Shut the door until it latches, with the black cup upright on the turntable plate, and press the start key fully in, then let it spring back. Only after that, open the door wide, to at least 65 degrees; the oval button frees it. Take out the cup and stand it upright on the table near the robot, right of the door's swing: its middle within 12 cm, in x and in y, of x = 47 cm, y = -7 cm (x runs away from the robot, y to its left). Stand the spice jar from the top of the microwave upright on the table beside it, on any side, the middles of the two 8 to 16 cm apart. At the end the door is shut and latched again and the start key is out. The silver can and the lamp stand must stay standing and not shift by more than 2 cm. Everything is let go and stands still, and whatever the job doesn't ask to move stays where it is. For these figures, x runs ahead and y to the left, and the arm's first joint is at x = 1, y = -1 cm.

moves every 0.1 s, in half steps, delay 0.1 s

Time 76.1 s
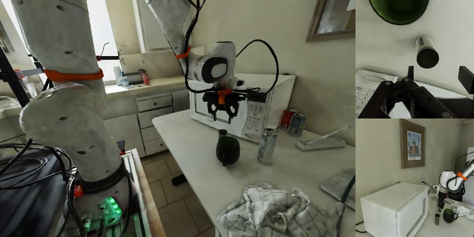C524 R553575404506599511414500550068e469442344

R506500504
R503500503
hold
hold
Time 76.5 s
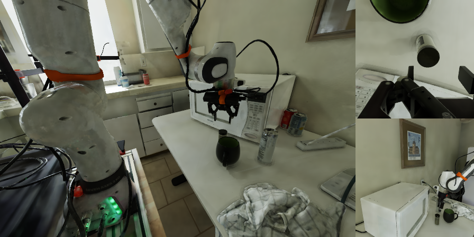C524 R553575404506599512414500550068e470442344

hold
hold
hold
hold
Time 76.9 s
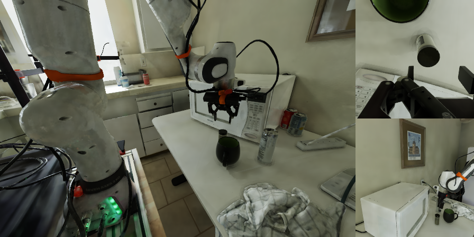C524 R553575404507599512414500550068e470442344

done
